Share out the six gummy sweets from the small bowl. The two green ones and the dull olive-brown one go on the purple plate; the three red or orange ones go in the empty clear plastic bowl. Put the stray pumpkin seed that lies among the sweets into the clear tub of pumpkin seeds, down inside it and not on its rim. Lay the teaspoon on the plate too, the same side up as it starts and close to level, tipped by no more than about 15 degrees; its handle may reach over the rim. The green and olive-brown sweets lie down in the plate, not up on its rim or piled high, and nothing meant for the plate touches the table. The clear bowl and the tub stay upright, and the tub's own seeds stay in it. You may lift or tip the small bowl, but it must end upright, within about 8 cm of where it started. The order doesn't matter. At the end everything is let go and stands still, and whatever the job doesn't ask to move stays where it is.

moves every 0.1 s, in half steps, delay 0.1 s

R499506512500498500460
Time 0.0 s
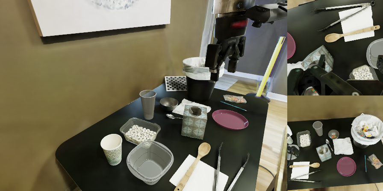C528 R565538356508600498418506444088e664449303

R497512524500494500460
R494528558498486500460
R491544590498478498460
R488562629496470498460
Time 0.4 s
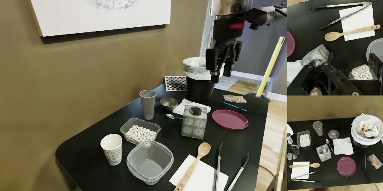C528 R564541361508600499420505440055e661448306

R484576655494462497465
R478582669492458495475
R471584676490456495485
R467582678490456495495
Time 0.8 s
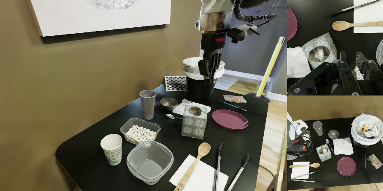C528 R564551379508600499431505428022e652445316

R463582679490456495500
R463584681492456495500
R463584683492456495500
R463594677492458497500
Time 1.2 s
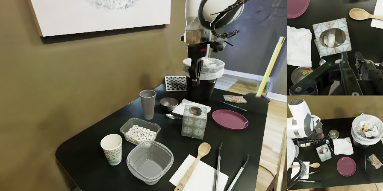C528 R560565406510599497450503413019e635448336

R466606671492458497500
R468630648494464497500
R472650628496470498500
R476666596496476498500
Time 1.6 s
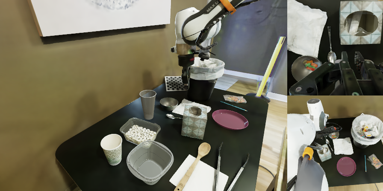C528 R558582427512599496466500406019e622456354

R478672574498482498500
R482658554498488498500
R485642543500492498500
R488610533502494500500
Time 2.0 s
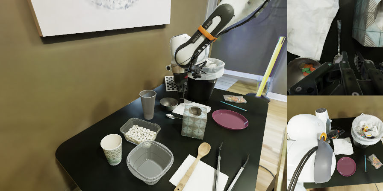C528 R556605432513599494471498404019e613467367

R491586529
R491560527
R493542525
R494528523
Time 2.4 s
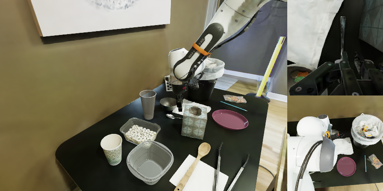C528 R556619433513599494472498404019e609475373

R496520522
R496514522
R498512520
R498508520
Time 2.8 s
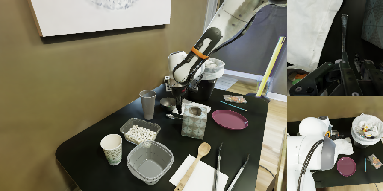C528 R555622434512599494473498404019e608477374

R498506520
R498504520
R498502520
R498500520
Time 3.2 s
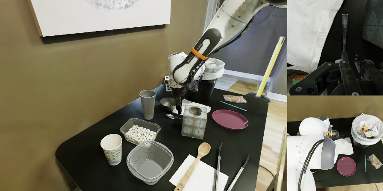C528 R555623434512599494473498404019e607478375

R498500518
R498500516
R499502510
R498502504
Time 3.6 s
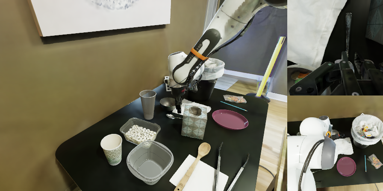C528 R555623436513599496473499404019e607478375

hold
hold
hold
hold
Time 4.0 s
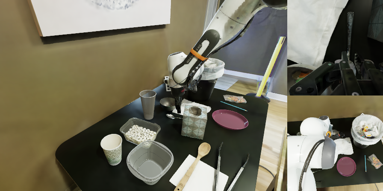C528 R555623436513599496474499404020e607479375

R498512496
R498524496500500502500
R498538496500502504500
R498548496
R500546496
R502540498502502504500
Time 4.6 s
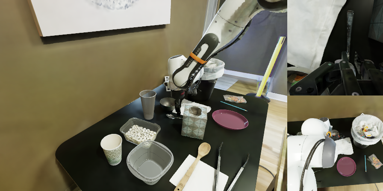C528 R555629435512599496474499403020e606482377

R500528502
R502520502
R502514502
R502510502
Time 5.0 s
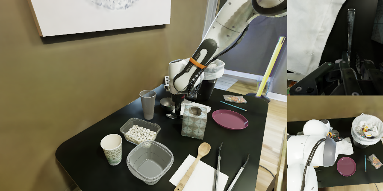C528 R555633435511599496474499403020e605484378

R502508502
R502508502
R502508502
R502508502
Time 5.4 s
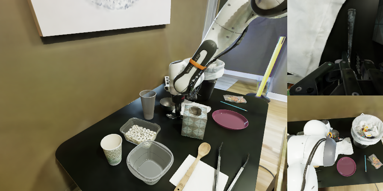C528 R555634435510599496474499403020e605485378

R502508502
R502508504
R502506504
R502506504
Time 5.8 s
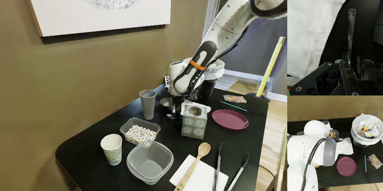C528 R555635435510599496474499403020e604485378

R502506502
R502506502
R502506502
R502506502
R502506502
R502506502
R502506500
R502506500
R502506500
R502506500
R502506500
R502506500
R502506500
R502502500
R502496500
R502496500
R502496498
R502496498498500500480
R502496498498500500480
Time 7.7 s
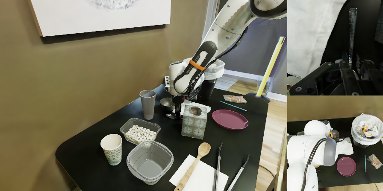C528 R555635436510599497473500404017e604485379

R502496498498500500483
R500496498498500500493
R500496496498500500495
R498496496498500500495
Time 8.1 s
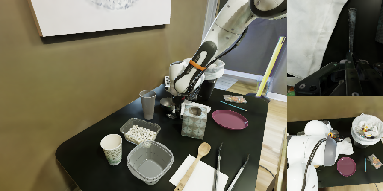C528 R555635436510599497473499404005e605485379

R498496496498500500495
R498496496
R498496496
R498496496
R498496496
R498486496
R500476498
R500452500
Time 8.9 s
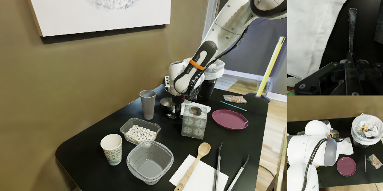C528 R555635435510599496473499404005e605485379

R502426500
R504420500
R504424498
R509444493
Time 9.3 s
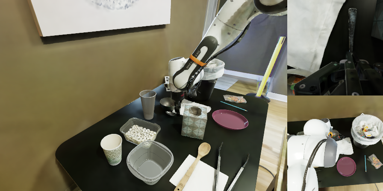C528 R554629437510599496472499404005e606482378

R511466487
R514480485
R514486485
R511486487
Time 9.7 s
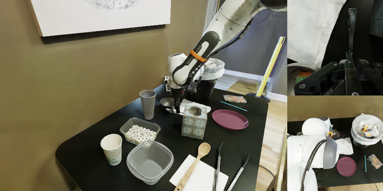C528 R554625437510599496472499404005e607480376

R511484489
R509484491
R507486493
R503490494
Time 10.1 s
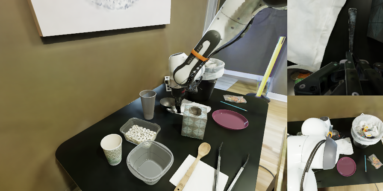C528 R555624436510599496473499404005e608479376

R500496498
hold
R498504502
R498506502
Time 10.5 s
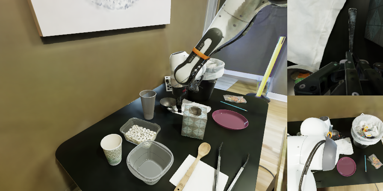C528 R556623435510599496473499404005e609477375

R498506504
R498504504
R498504504
R498504504
R498504504
R498504504
R497490506
R499478506
R522448522502504500495
R544420537502506500495
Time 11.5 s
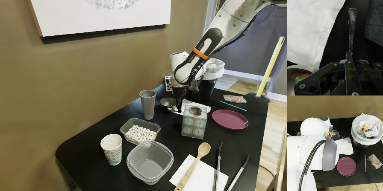C528 R555622436510599496472499404005e610476375

R589412532500514500495
R629418514498522500495
R667440483496538500495
R687460459496548500495
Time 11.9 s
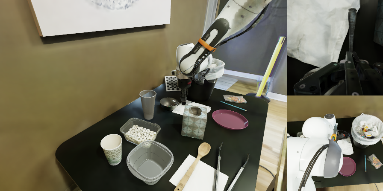C528 R566613442508600496465499406005e616471373

R693478444498564500495
R692488438500576500495
R688496433502590498495
R684500433502598498495
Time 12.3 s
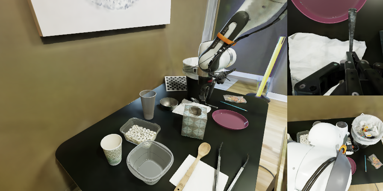C528 R595612438506600492438498422005e626463369

R671514438500598498495
R659528440500594498495
R615552454500572498495
R576570466500552498495
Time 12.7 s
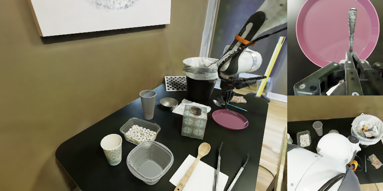C528 R622616431503599490409498458005e633459368

R534574479500532498495
R509576491500518498495
R494564499500510498495
R488552503500506500495
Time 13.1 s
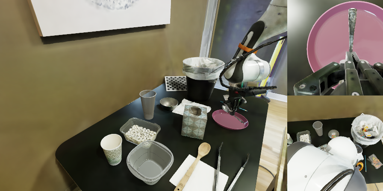C528 R630625427502599490404499473005e634463373

R487538509
R489528513
R491522513
R491518511
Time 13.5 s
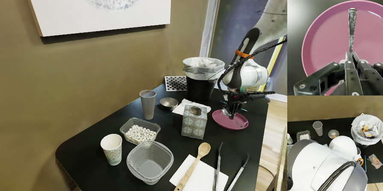C528 R630631426502599490403500474005e633466377

R491514511
R491512509
R489510509
R489508509
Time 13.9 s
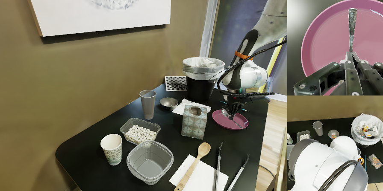C528 R630632426502599490403500474005e633467378

R489508509
R491506509
R493506507
R495504506
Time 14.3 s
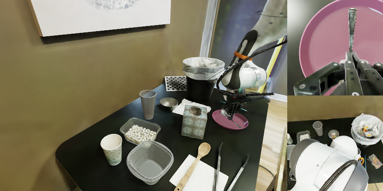C528 R629632427502599490403499475005e633468378

R498502502
hold
hold
hold
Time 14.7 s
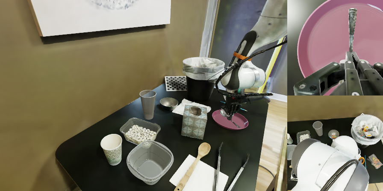C528 R629633428502599490403499476005e633469379

hold
R500498498498500500517
R500498498498500500517
R500498498498500500517
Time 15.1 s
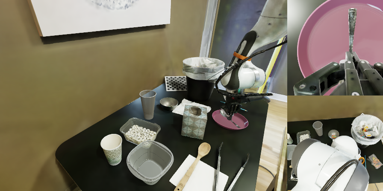C528 R629633428501599490403499476015e633469379

R500498498498500500507
hold
hold
hold
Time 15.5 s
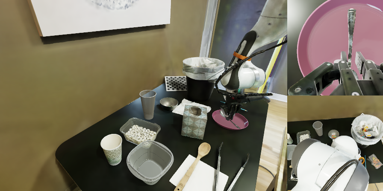C528 R629633427501599490403499476022e633469379

hold
hold
hold
hold
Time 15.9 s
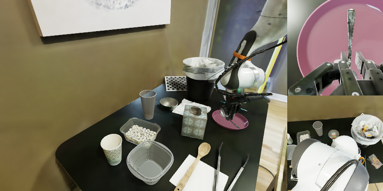C528 R628633427501599489403499476022e633468379

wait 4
R502486500
R502472500
R498434500502496500500
R494398501502494500500
R465368506502472502500
R435350509502450504500
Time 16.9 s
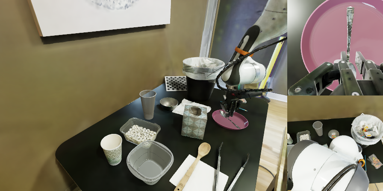C528 R628626429502599489404499473022e634464375

R394364515503422508500
R365386522503400510500
R348424530503388512494
R343454540503382510494
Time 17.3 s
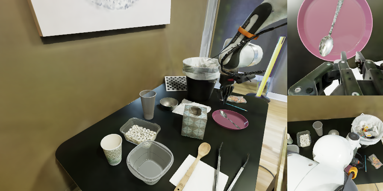C528 R613606433502600491419496441022e635456363

R342480546503378510495
R342496550501378508500
R340512554501378508500
R335522557501378508500
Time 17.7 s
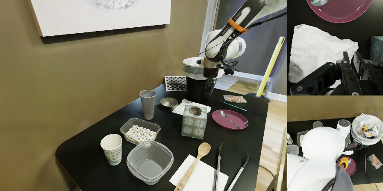C528 R591599439502600495467496406016e632457363

R331530559501376508500
R329534560499376506500
R329540560499378506500
R327546560501380506500
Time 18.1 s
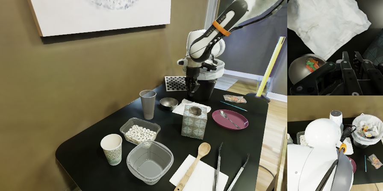C528 R569599446502600497527497404016e626464370

R339558556501390506500
R352568549500402504500
R388580536500428504500
R415586525498450504500
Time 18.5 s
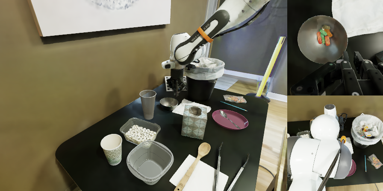C528 R548604453502600500574499433016e619476380

R444580514498470504500
R461570506498482504500
R466554502498488504500
R468542501500490504500
